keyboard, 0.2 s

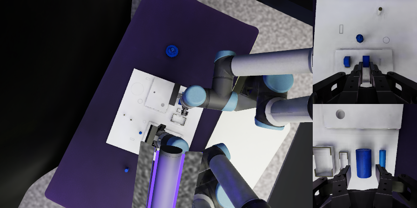R 138 1269 111, 0 100 0, 30 0 95, 42. L -13 1295 -41, -33 93 13, 35 -1 94, 11. Camera 1343, 0 100 8, 100 0 0

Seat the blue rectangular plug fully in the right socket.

R> x1 L> f1 w1 x11
